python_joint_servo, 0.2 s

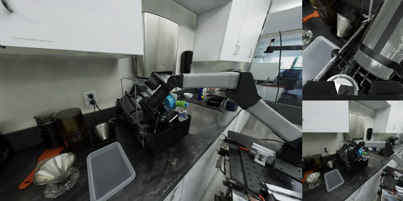R joints 36 145 142 -45 -5 4, 486 373 135, 49 45 -74, 59 -80 -11, 17. Camera 126 618 410, 74 -57 -35, -61 -79 -1
arm.servo_j([0.627, 2.524, 2.474, -0.791, -0.080, 0.067])
arm.gripper.move(0.017)

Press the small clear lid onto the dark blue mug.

arm.servo_j([0.645, 2.529, 2.445, -0.789, -0.020, -0.037])
arm.gripper.move(0.018)
